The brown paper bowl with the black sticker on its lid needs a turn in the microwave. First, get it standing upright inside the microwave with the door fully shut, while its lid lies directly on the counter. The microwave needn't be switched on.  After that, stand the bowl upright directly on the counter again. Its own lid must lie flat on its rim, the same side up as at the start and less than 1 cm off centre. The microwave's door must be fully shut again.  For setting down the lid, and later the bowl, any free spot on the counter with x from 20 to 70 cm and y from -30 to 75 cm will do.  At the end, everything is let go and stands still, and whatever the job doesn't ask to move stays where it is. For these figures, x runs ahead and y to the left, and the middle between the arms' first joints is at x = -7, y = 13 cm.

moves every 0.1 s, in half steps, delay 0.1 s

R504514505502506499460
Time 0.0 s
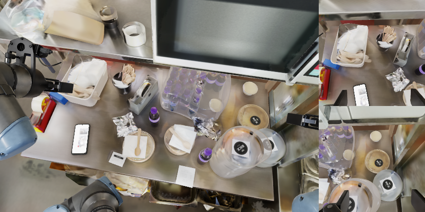C563 R597641311509587548598501481088 L418642341509587548598500482088

R509526508504510499460
R518554518508522498460
R526578526511532497490
R540610536515546494460
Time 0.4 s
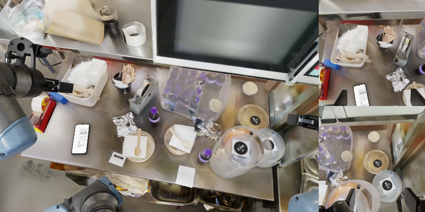C563 R599645313512586549597500476057 L418642341509587548598500482088

R549636546519556492468
R560658553520566490477
R566672560521574487477
R569678565521580485490
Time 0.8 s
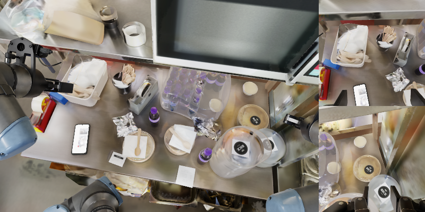C563 R605662318527582550588500453026 L418642341509587548598500482088

R571678569520584484500
R570664573518584484500
R566652574516584483500
R564642583512586484500
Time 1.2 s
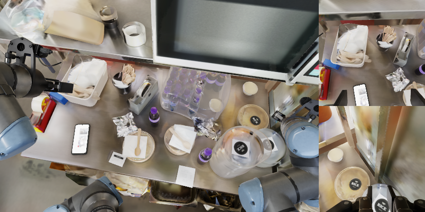C563 R613683327548576543567499426024 L418642341509587548598500482088

R561636592509588483500
R556632596505590482500
R551630600504592480500
R543632596500592479500
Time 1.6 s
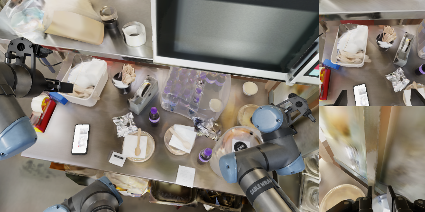C563 R620699338566571524535498406024 L418642341509587548598500482088

R534634592500592479500
R526634586496592480500
R520634582494592481500
R511630580490592482500
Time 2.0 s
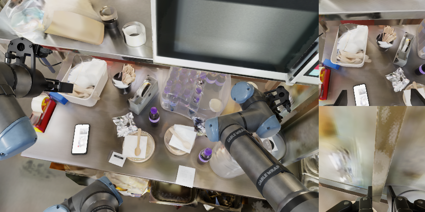C563 R624715349575566495497496400024 L418642341509587548598500482088

R506626575489594484500
R497612574486592488500
R490600572485592492500
R482578566486586496500
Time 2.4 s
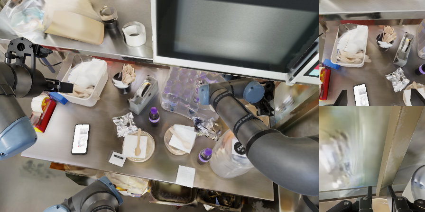C563 R624729358571561464460492409024 L418642341509587548598500482088

R477560561487580500500
R472540554489574503500
R467526551492568507500
R464514546495564510500
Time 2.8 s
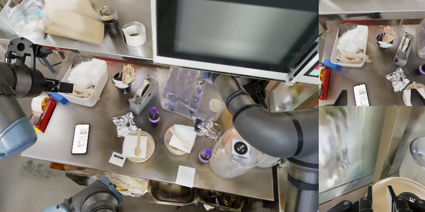C563 R621736366554558440432488427024 L418642341509587548598500482088

R461508543497560511500
R463504538500556513500
R466504533502554514500
R476504526502546514500
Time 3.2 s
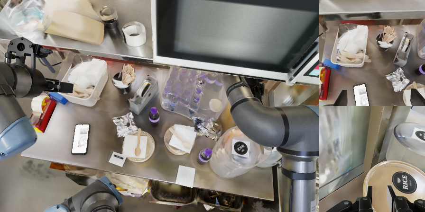C563 R617737371535560428417484446024 L418642341509587548598500482088

R485506519502540512500
R500508513502530512500
R512510507499522511500
R513508502498514509500
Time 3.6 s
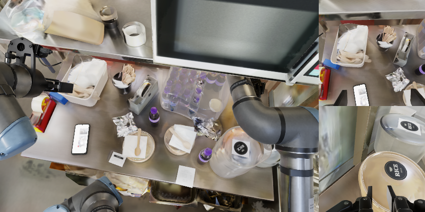C563 R615737373520562424411479459024 L418642341509587548598500482088

R513506500497508505500
R508504500
R504502501
R502502499
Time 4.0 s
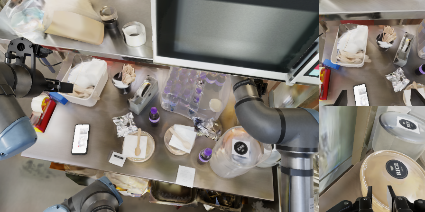C563 R616738373516562423410477462024 L418642341509587548598500482088

hold
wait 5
R513500496498498501500
R527502494497494503500
R554504486491488505500
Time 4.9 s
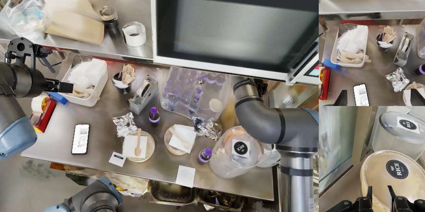C563 R617738373516561423410477463024 L418642341509587548598500482088

R578504481486484508500
R593508474483480507500
R600512470483480507500
R588516472485482505500
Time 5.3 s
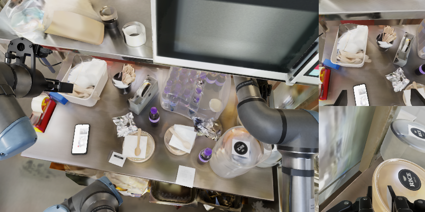C563 R626739371520558421414472458024 L418642341509587548598500482088

R572518476489486503500
R547522484490490503500
R526526490493494504500
R511528495497496503500
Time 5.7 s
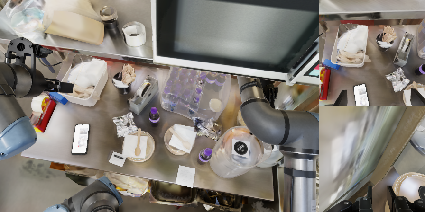C563 R634741368523554419417469455024 L418642341509587548598500482088

R503530497
R499522498
R499516498
R499510498
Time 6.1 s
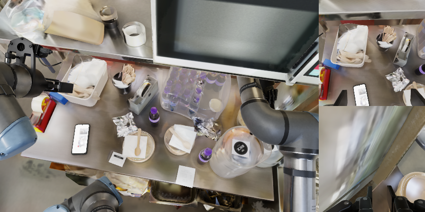C563 R635744368524554419417467454024 L418642341509587548598500482088

R500504500
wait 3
R493502498
R488502495
R486502494
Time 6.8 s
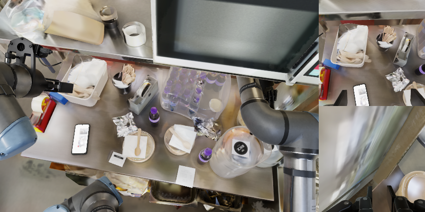C563 R635745367524554419417467454024 L418642341509587548598500482088

R484498494
R484496496
R486496496
R489496497
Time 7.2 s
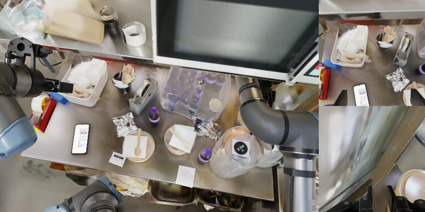C563 R633746367524554419417467454024 L418642341509587548598500482088

R491494497
R491492498
R493490498
R494486500
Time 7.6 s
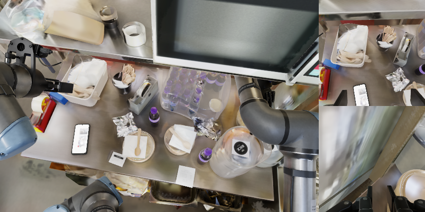C563 R632746366524554419417467454024 L418642341509587548598500482088

R496484499
R496484501
R498482501
R498482501
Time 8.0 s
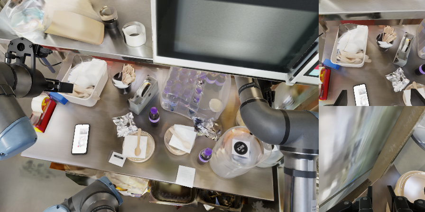C563 R632745366524554419417467454024 L418642341509587548598500482088

R498482501
R496482501
R496484501
R492486500
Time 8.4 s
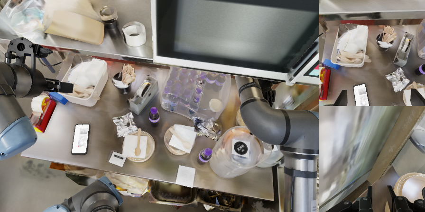C563 R632743366524554419417467454024 L418642341509587548598500482088

R489488499
R482490497503500497500
R478492496503500495500
R474492495504502493500
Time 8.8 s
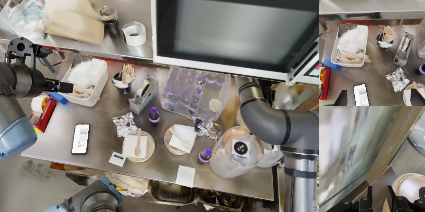C563 R630742366524554419417468454024 L418642341509587548598500482088

R469494495504502493500
R471494494505502494500
R474494495505500494500
R480494496
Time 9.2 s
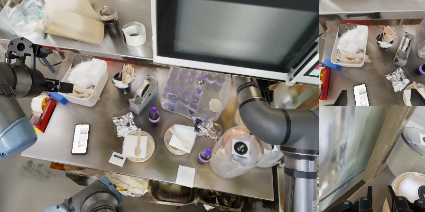C563 R627742365525554420416471454024 L418642341509587548598500482088

R485496498
R491496498
R494496500
R496496501
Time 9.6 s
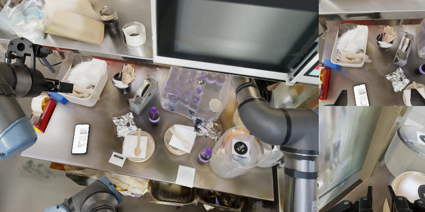C563 R626742364526554420416472453024 L418642341509587548598500482088

R498496501
R499496502
R498496501
hold
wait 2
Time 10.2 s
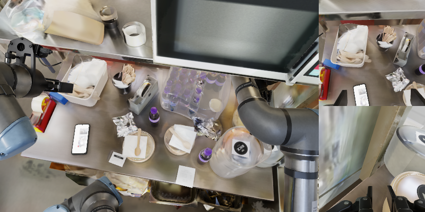C563 R625742365526555421416472453024 L418642341509587548598500482088

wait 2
R502496501
R502492501
R501492504495498510512
R499492504491498519512
R494496500486498531512
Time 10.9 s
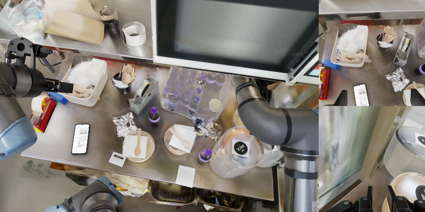C563 R625740365525555420417471453024 L418642341509587548598500482088

R490500495480498539512
R487504491478500544500
R484506490476500547500
R486508489479502542500
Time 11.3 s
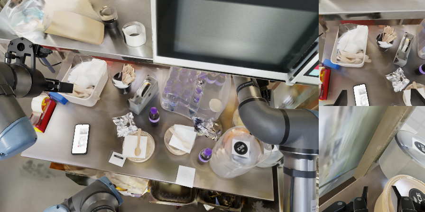C563 R624740365517552416423454456037 L418642341509587548598500482088

R486510489480502539500
R489510491484502532500
R491510492487502525500
R494510493491502517500
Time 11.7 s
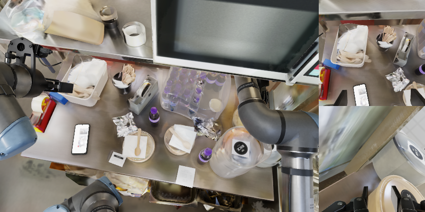C563 R622740363509547412431440460037 L418642341509587548598500482088

R496508495495502510500
R499508496497500505500
R499506498
R501506498
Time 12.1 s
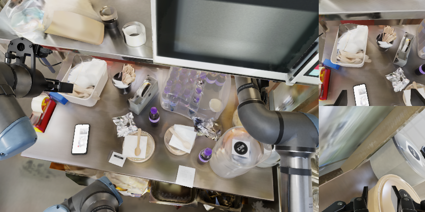C563 R621741363507546411433436462037 L418642341509587548598500482088

R501504498
hold
hold
hold
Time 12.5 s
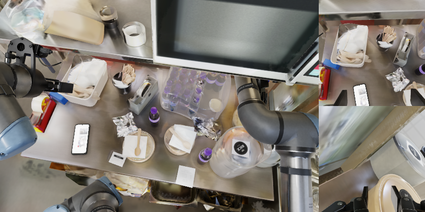C563 R621742363507546411434436462037 L418642341509587548598500482088

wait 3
R496498499
R491498497
R488498495
R486498494
R486500494
